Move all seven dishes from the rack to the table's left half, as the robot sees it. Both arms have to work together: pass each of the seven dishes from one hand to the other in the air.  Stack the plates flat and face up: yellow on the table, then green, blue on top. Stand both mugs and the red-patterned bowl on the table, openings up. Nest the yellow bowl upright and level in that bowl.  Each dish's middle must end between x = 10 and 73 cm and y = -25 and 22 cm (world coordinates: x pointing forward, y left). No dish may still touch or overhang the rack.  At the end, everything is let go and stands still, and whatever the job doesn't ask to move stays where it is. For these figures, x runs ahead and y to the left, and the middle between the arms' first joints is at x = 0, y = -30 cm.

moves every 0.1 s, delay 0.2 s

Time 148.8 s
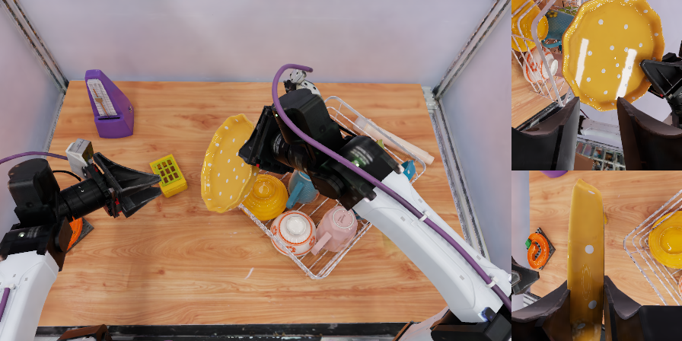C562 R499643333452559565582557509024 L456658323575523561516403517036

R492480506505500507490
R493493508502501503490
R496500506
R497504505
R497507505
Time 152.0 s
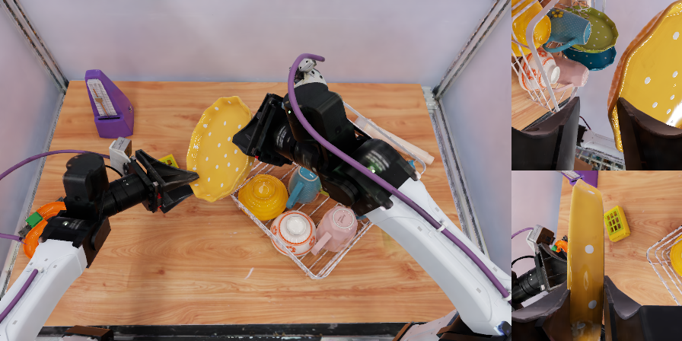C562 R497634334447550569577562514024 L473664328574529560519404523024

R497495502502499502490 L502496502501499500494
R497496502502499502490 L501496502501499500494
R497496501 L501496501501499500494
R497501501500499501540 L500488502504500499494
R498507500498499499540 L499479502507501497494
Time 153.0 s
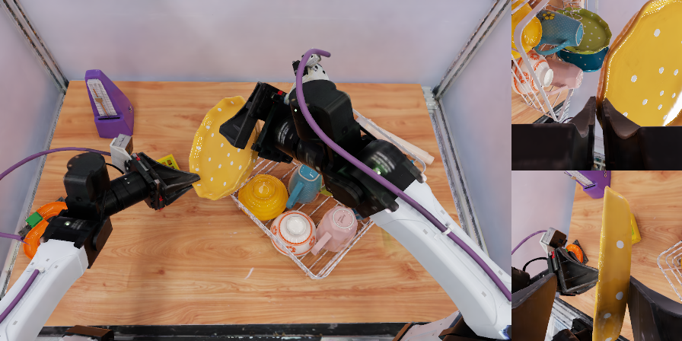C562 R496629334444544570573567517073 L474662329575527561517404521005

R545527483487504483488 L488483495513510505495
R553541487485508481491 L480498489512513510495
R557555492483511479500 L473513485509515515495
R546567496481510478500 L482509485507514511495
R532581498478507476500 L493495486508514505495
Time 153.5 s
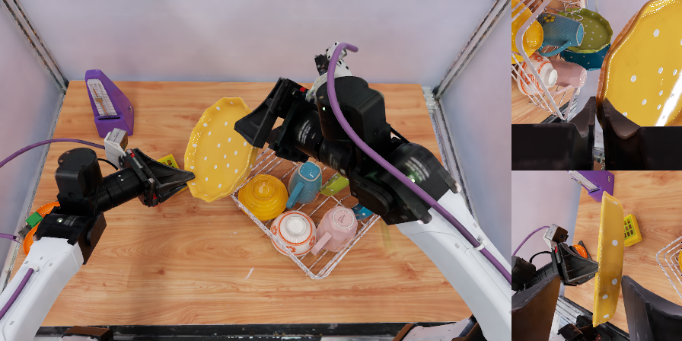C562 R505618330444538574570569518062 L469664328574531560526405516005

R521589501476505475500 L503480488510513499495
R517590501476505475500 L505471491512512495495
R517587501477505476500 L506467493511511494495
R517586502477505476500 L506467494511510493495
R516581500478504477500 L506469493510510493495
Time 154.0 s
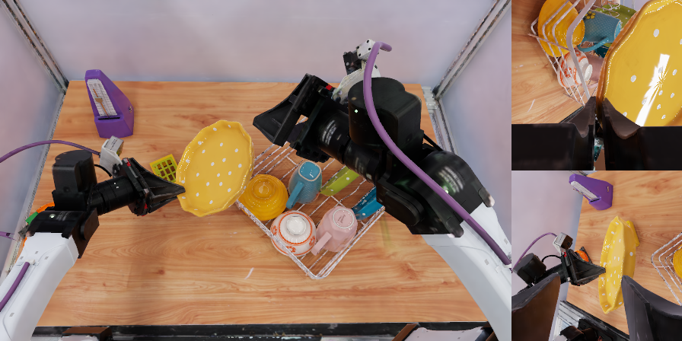C562 R509618329447538575571568515062 L466670326573539556536408517005

R519566497481504480500 L504479491507510494495
R530554493484506483500 L495496486505512500495
R540542491487509486500 L487509482503513506495
R539533491490509488500 L487514482501512507495
R543527490492511490500 L487524479497513508495
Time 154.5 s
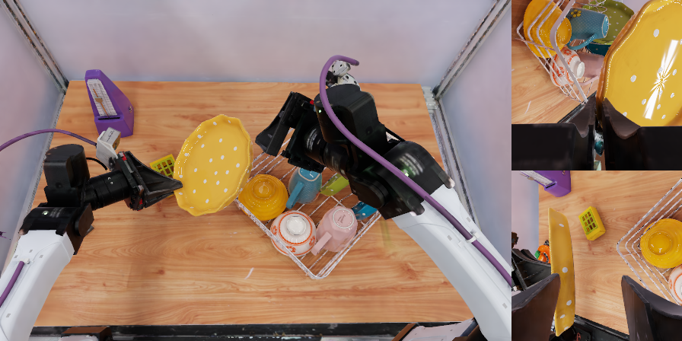C562 R513639334461558571583556500062 L463665326577534554538408505005

R545520490494512491500 L488531476494514508495
R550519492494515492500 L486535473492514509495
R552518495495516492500 L485535472492514510495
R550520496494517492500 L486534470492514509495
R549522495494517493500 L486534470492514510495
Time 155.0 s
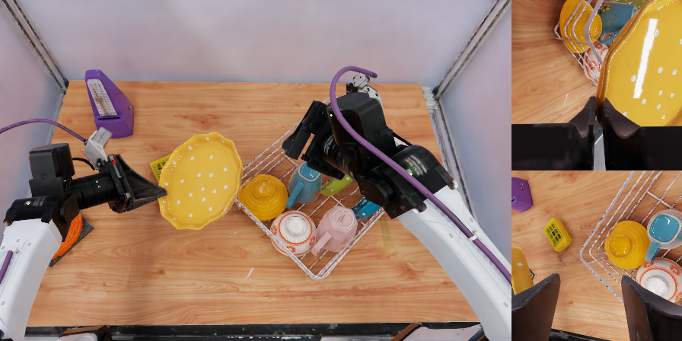C562 R528647337478564573586548484062 L455673324574546549553415498005

R548521496495517494500 L484536470492513510495
R548520496495517494500 L484538469491512511495
R547517497496518494500 L485539469490511511495
R545516498496518494500 L486539468489511511495
R544519497496519494500 L488540469489511511495
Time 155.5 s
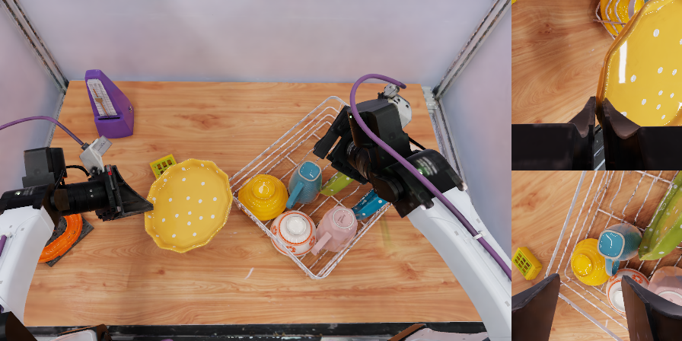C562 R544656341498568574585540465062 L447683320570558542568427488005

R542520497496519493500 L490540469488510510495
R532516494496516495500 L495533470488508506495
R527515494496515494500 L499532469487506503495
R523516494496514494500 L502531468485505501495
R522519494495515494500 L504532467484504500495
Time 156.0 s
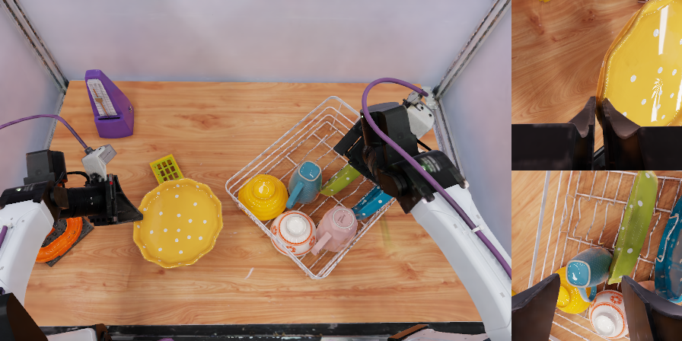C562 R556661344516567572578536449062 L440691320561569539579442478005

R521521493494514494500 L505532468484504500495
R517517492494511495500 L507527469485503498495
R515515491495510495500 L509525470485503497495
R513514490495509495500 L510525470485503497495
R512515489494510495500 L511526470485503497495
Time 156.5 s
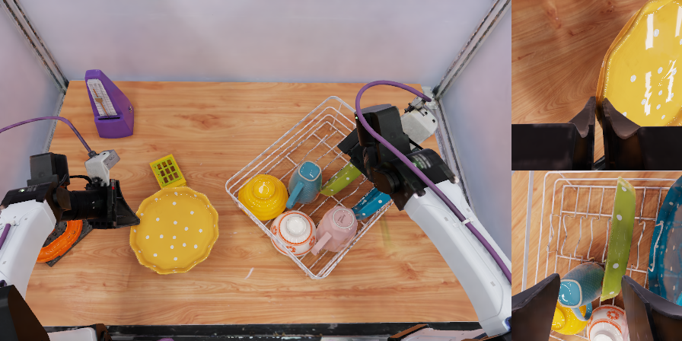C562 R560665346527566570573533440062 L438696319558573537582448476005

R510517489494510495500 L511528469484502497495
R509517489493510495500 L512527469484502497495
R509515487494508495500 L513525469484502496495
R507512486493506495500 L513522469484502496495
R506509484493504496500 L513519469484502495495
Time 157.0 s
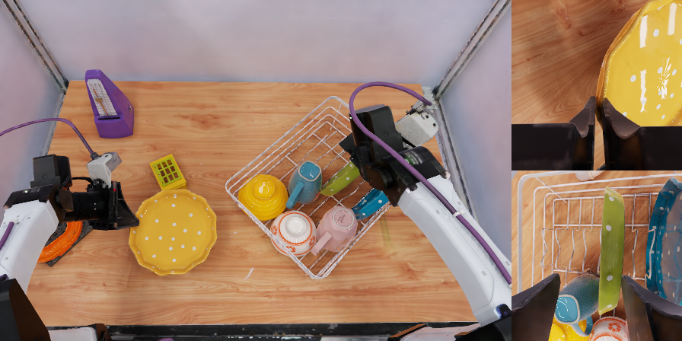C562 R563668348536565567567532433062 L437700319555575537583450475005

R504508484493502496500 L513518468484502495495
R503507484493501496500 L514517467484502494495
R503507484493501496500 L514517467484502494495
R502507484493501497500 L514517467484502494495
R502507484493501497500 L513515469485502494495
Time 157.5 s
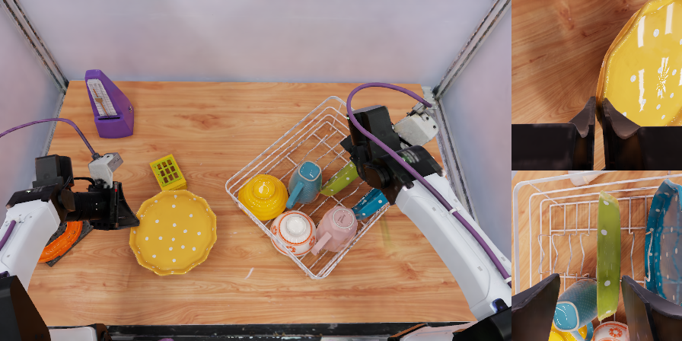C562 R564668348538564567566531432062 L437701319555575536583451475005

R503507485493500497500 L511508475488501495495
R504505488494500498500 L508501483492500496495
R504503491496500498500 L506498489495500496495
R503501495 L505497493497500497495
R502499498 L504497496498500497495
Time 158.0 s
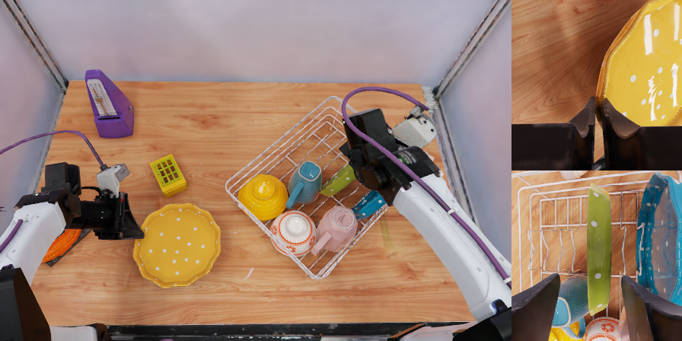C562 R564670344540567563566526430062 L440705313557577527582446479005

L503497498
R500498501 L503497499
R500498501 L502498501
R500497501 L501498501
R500498501
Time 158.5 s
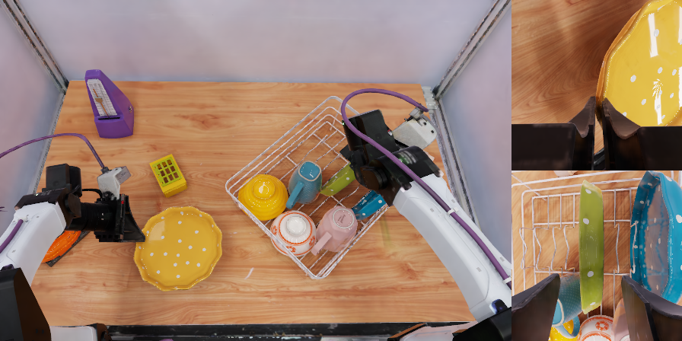C562 R565671344541567562567524429062 L441705312559576525581444480005

R500498501
R500498501
R500498501
R500498501
R500498501
R500498501
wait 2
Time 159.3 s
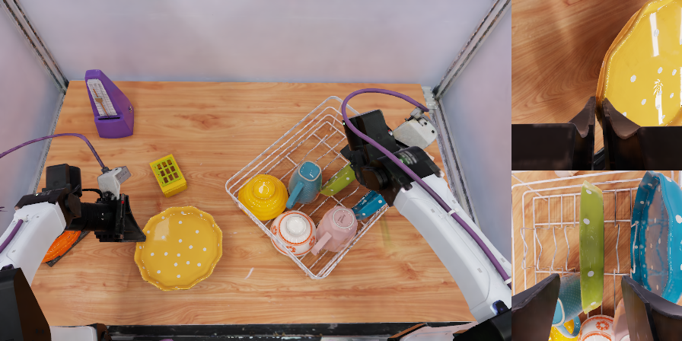C562 R565670344540567562567525430062 L441705312560576525580444480005

hold
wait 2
R502508504 L497510503504498504495
R503516508 L495520505508497508495
R506526513 L494528505507497508495
R506534516 L493531507506498508495
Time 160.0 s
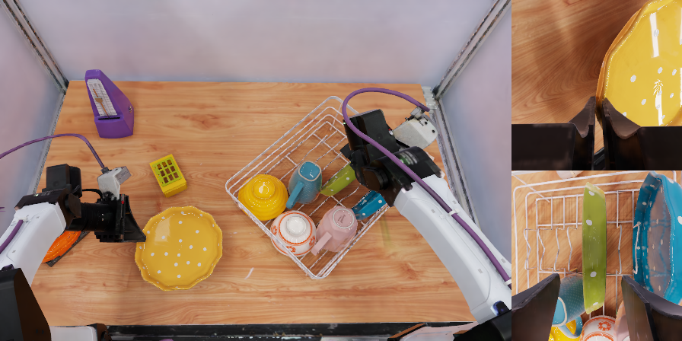C562 R564671344540566563567527430062 L441706311559576527580444481005

R507536519499499500500 L491531511505498507495
R505537520 L491532512504499507495
R501528515498497502500 L489530508502499509495
R498518510499497502500 L486525506501499511495
R496511506499497503460 L484520505502499512495
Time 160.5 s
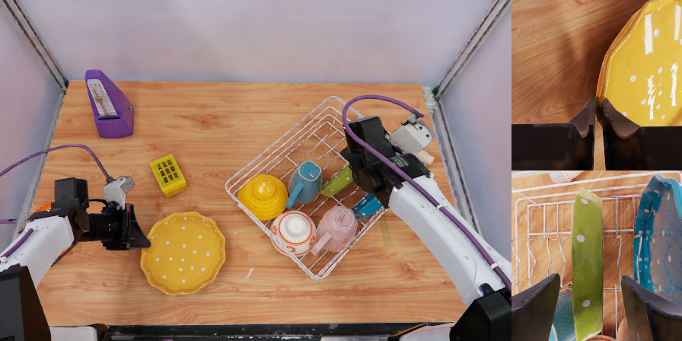C562 R567680349542565563566525430062 L442715311558576530581446480005

R496510503498497502460 L483519504501499513495
R497511501497498502460 L484519502500499512521
R496510502497498502474 L485518501499500511521
R495509503498498503475 L487516501500500510519
R495509503498499503475 L486517501500500511500
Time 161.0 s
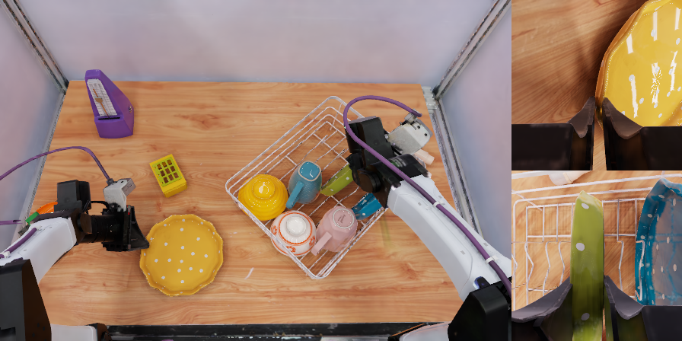C562 R568681350542565564567525431025 L440717312554578531584449480024

R495508503498499503475 L481508501499500511500
R496508503498499503490 L475500502499501511500
R497492504501499503490 L473487502499499508500
R498476506505500504490 L472474505499498505500
R500457505507500504490 L482468505499496499510
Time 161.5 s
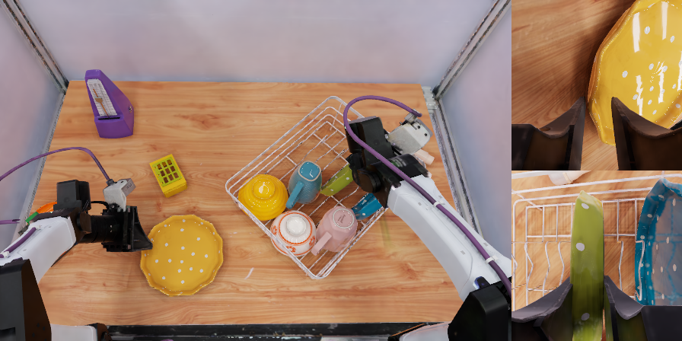C562 R568681350542565564567525431025 L439715311556577530583447482025

R502438505510501504490 L492467503498495495510
R503424503512501504490 L499476500496495495507
R506415503514502503490 L499484499495494496500
R505426504515502503490 L495494500496496501500
R503436504515502503490 L491501501498497504500
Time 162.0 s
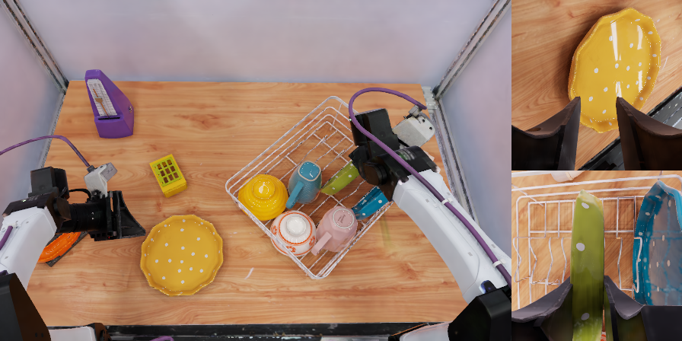C562 R568674349539568562568524431025 L440700313564569534575436487034

R501433504515501504490 L490499504499496504500
R500425504515500504490 L492495506499495503500
R500428505515500504490 L490497507500495504500
R499424507516500504490 L492494508500495503500
R497424508516499505490 L493494508499494502500
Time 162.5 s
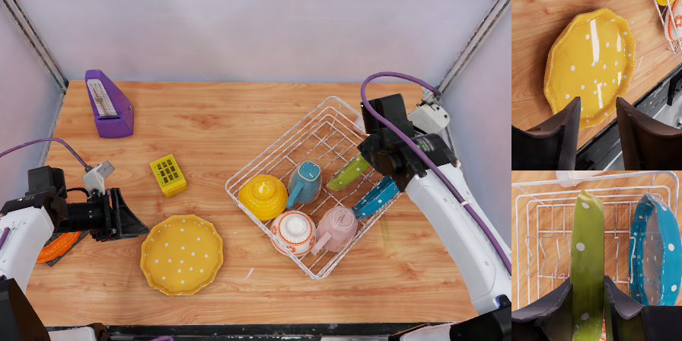C562 R569662347538568562569524432025 L442695313569564534570429492034

R494419506516497505490 L494491509499494501500
R494421503513496504490 L495489510499493500500
R485434498510493504490 L496488510499493500500
R476445494508489504490 L497488510499492500500
R465458491507486506490 L498488511499492499500
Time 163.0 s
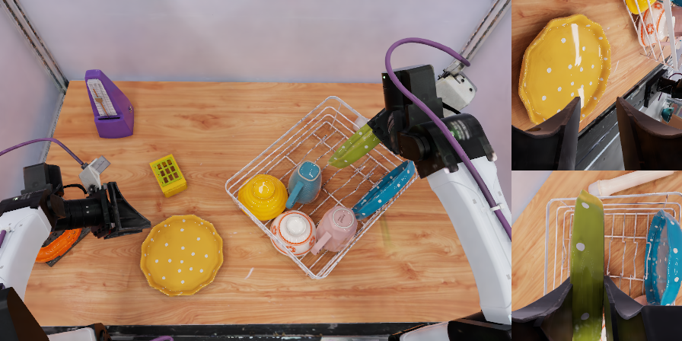C562 R566641349532564570570534438025 L445689314574557537562421498034

R455464490508483507490 L498489511499492499500
R462468494509486507490 L496495512501494502500
R460469496510486508490 L496495514502493503500
R460468496512486508490 L496494515502493502500
R468467498512490507490 L494498515503494504500
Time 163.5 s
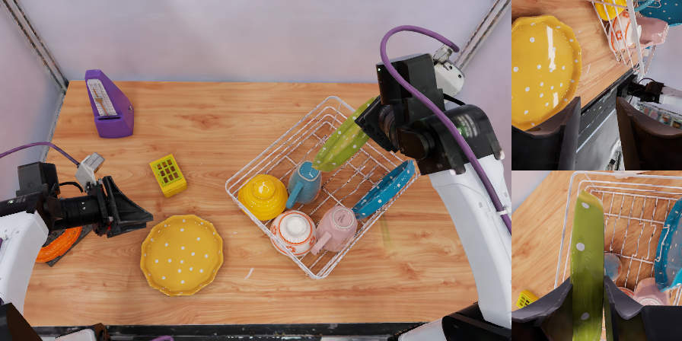C562 R555638345516567572578536449025 L448681315577549540551414506034

R461467497513488509490 L496497515503494503500
R457468498514487511490 L498496516502493502500
R451469497515485512490 L500492516503492501500
R445469496515482513490 L502490517503491500500
R444465494516481515490 L502491517502490499500
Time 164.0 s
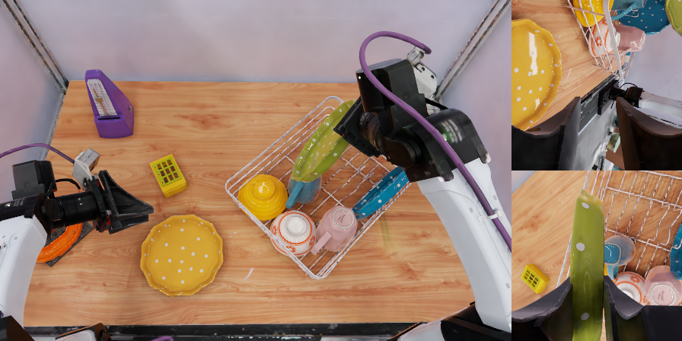C562 R542640342503569573584538461025 L450674316579542544542410510034

R444460494517482516490 L502494517501490498500
R445457494518482517490 L502495518500489497500
R444455494518482518490 L501494519501488497500
R443455493518481518490 L502492520501488497500
R445453493518482519490 L501491521502488497500
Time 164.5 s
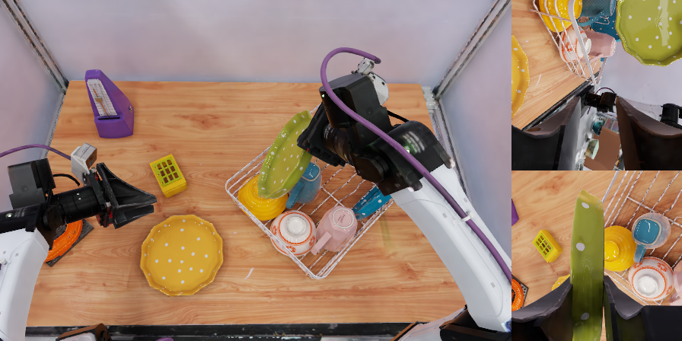C562 R524644338482568571587544480025 L454666318581532549530405513034

R456452496517486517490 L499496521503489500500
R460452496516488517490 L497500521503489501500
R464452498516489516490 L496503521503489503500
R464454498515490516490 L495503521503489504500
R466456498514490515490 L495505520504490504500
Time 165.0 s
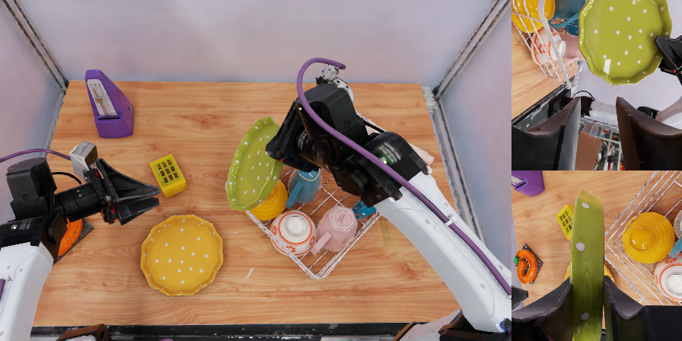C562 R511644335466564569586551495025 L456660319582524552518403517034

R468458499513491515490 L494506520504490505500
R471460500513492514490 L494508520504490505500
R473461502512493514490 L495507520504490505500
R473463502512494513490 L494508520505489506500
R473462502512494513490 L494508520505489506500
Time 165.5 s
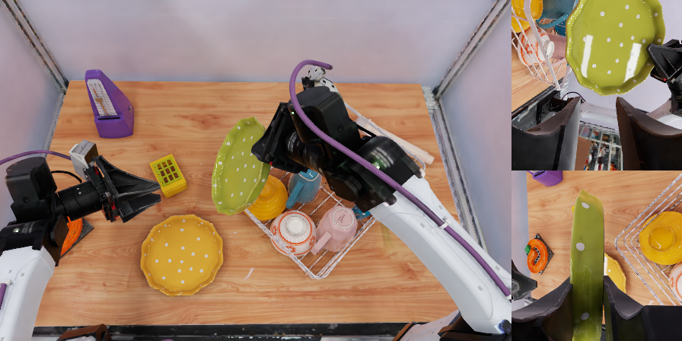C562 R505643333458561567584554503025 L457657319582521553514403518034

R473462501512494514490 L494508520505489506500
R475461501512494514490 L493508521505489506500
R479461502511495513490 L492510521505489507500
R481459503511496513490 L491512521505489508500
R483459503511497513490 L491513521505489508500
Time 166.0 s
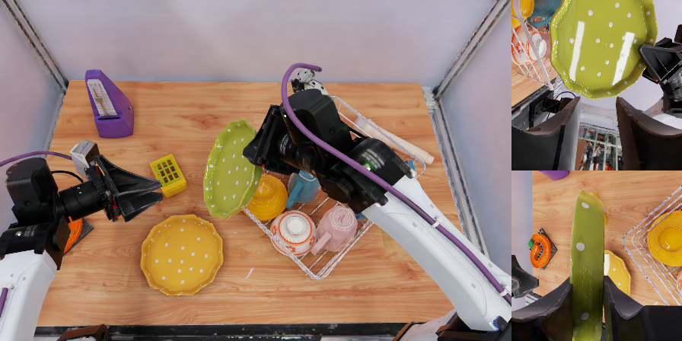C562 R501644333454561565583555507025 L458655319582519554510402519034

R483458504512498513490 L491513521505489508500
R484457503512498513490 L491514521505489509500
R484457503512498513490 L491513520504490508500
R486458503511498513490 L492511519504490508500
R489461504510499511490 L492510516503491507500
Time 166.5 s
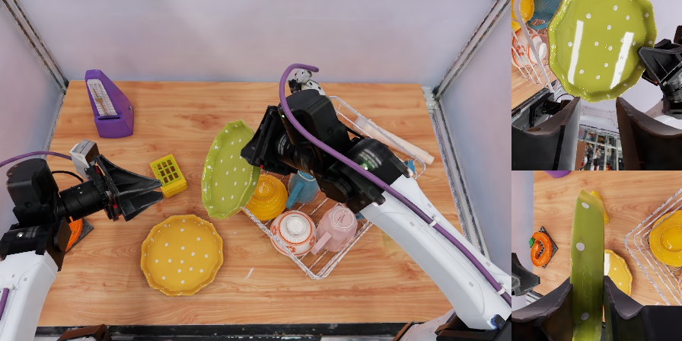C562 R500643333453560565582556508025 L458656320581519555511402517034

R493465504509500510490 L493509513501493505500
R496469503507500508490 L495507510500495504500
R498476502506500507490 L496505506500496502500
R500484500503500504490 L498502503
R502492499
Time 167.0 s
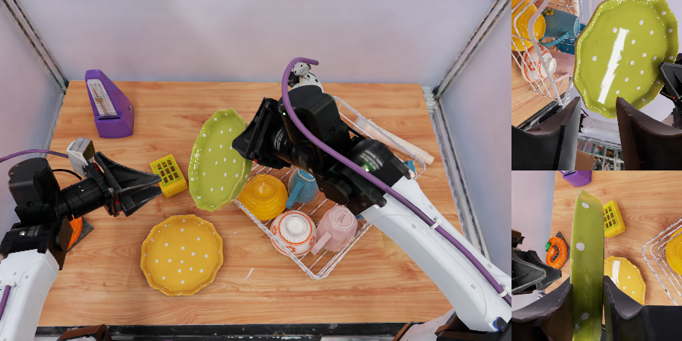C562 R496636334447551568577562514025 L456658324576522561516403516034

R502498499 L500498499
R501503500 L501497498
R501505501 L501497498
R501505501 L501497498
R501504501 L501497498
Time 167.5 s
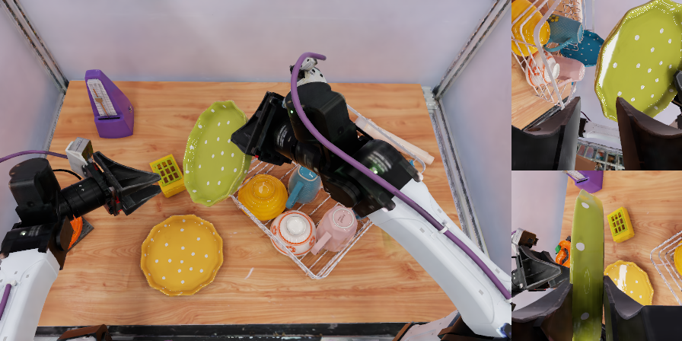C562 R496633333446548569575564515025 L456659324575523562516403516034

R501504501 L501498498
R501504500 L501499499
R501504500 L500499499
R501505501
R501504501
R501504501
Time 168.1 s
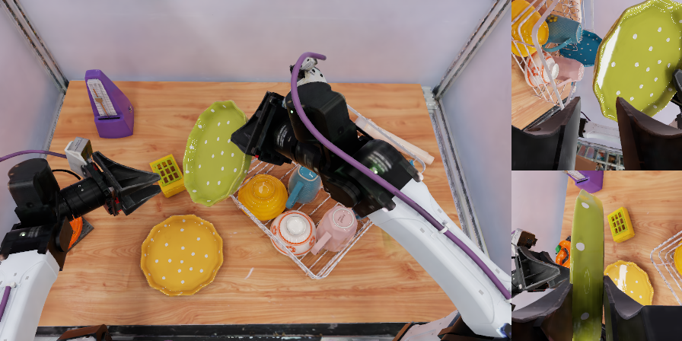C562 R497633333446548569575564515025 L456658324575522563516402515034

R500504501
R500503501
R499503501
R499503501
R499502501
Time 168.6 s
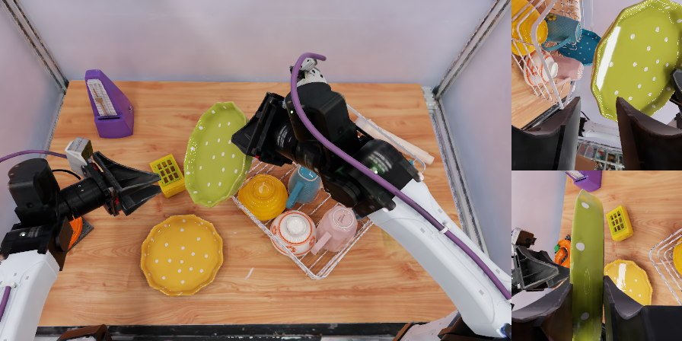C562 R497633333446548569576563515025 L456658324575522562516402515034

R499502501 L507504499498500500500
R499502501 L515507498496500500500
R499502501 L525510499496500500500
R500502501 L530512501496498500500
R500502501 L530509507499496501500
L528506513501494501500
